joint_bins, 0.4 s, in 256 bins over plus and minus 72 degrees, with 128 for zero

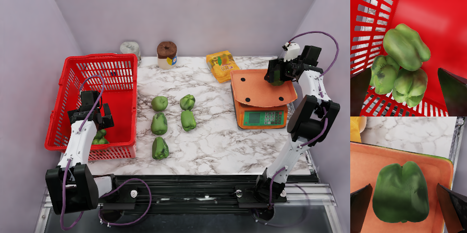R joints -21 117 98 -26 -24 -24, 520 -441 156, 75 15 -64, 21 -98 1, 103. L joints 8 69 48 -37 -19 -7, 258 396 124, 44 39 -81, 40 -89 -22, 103. Camera -159 45 959, 49 0 -87, 0 -100 0

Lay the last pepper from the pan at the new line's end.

128 127 127 129 128 128 255 128 128 128 128 128 128 254
